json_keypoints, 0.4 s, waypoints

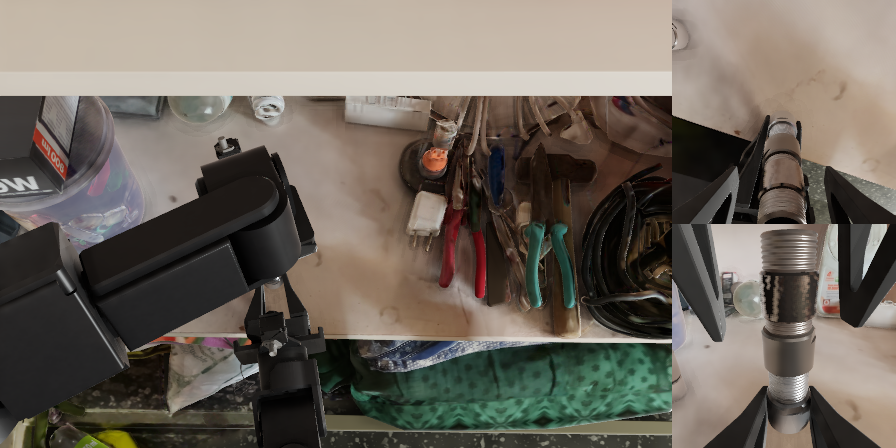R 497 -60 46, 98 18 1, 18 -98 -1, 25. L 497 -61 109, 1 0 -100, 38 -93 0, 56. Camera 241 -154 728, 44 2 -90, 1 -100 -2
{"right": {"points": [379.0, -81.3, 45.7, 493.2, -38.0, 46.5, 501.1, -82.6, 46.2]}, "left": {"points": [495.9, -61.6, 228.7, 511.0, -96.4, 108.7, 482.6, -26.1, 108.7]}}

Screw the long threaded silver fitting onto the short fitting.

{"right": {"points": [379.0, -81.4, 45.8, 495.4, -50.5, 46.4, 498.9, -70.1, 46.3]}, "left": {"points": [496.8, -62.4, 222.0, 508.5, -89.8, 101.9, 485.9, -34.0, 102.1]}}
